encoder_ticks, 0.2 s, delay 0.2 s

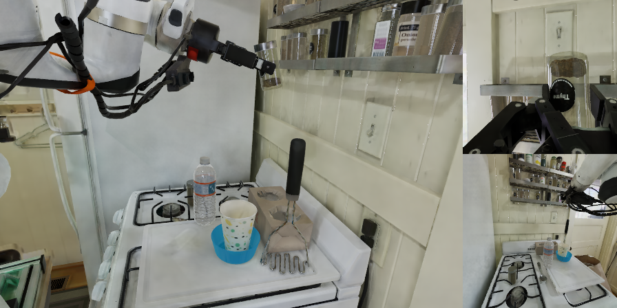R joints 81 -66 -54 -139 -118 102 83, 588 -67 506, 85 -43 -32, 46 89 3, 42. Camera 266 -540 513, 44 84 -32, 89 -45 3
2965,1292,1438,462,707,3213,2998,42

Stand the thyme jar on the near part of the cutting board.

2962,1408,1496,351,927,2914,3314,2
